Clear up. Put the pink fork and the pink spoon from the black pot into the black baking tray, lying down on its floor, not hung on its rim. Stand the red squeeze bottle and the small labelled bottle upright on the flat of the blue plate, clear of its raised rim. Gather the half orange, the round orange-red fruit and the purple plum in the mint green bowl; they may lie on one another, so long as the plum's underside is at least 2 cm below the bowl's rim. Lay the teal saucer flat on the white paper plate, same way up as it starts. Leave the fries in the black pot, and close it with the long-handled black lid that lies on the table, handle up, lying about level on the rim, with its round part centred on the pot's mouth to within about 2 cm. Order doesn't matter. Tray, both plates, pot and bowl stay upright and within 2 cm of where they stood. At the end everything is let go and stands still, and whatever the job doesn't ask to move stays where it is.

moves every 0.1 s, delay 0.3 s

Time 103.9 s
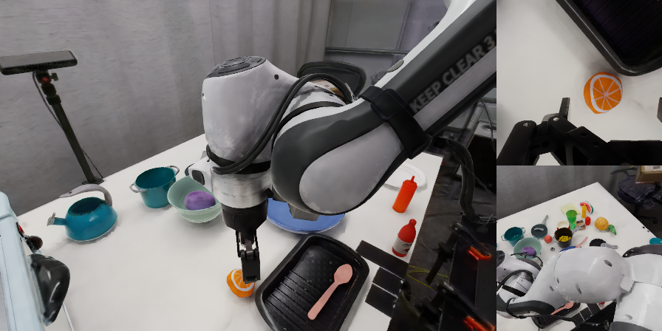C532 R498599326502600501511501401085e600475317

R489507500
R490507501
R493505501
R495503502
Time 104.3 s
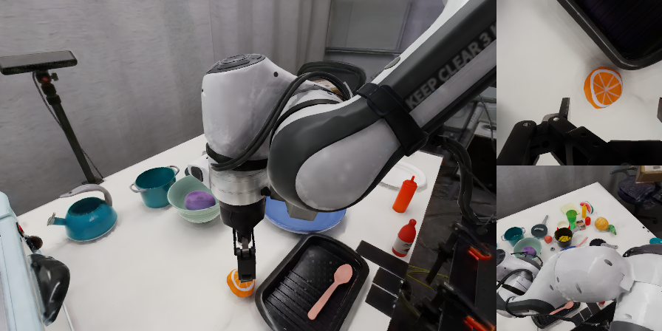C532 R496599326501600500508500400085e599475318

R498501501
hold
hold
R501498499
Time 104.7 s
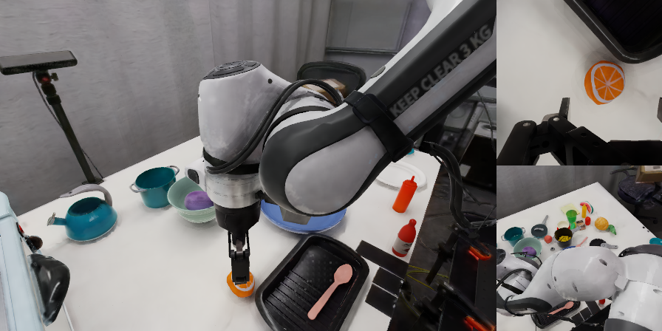C532 R494601326500600499507499400085e598477318

R502499500
R502499500
R502499501
R502499500
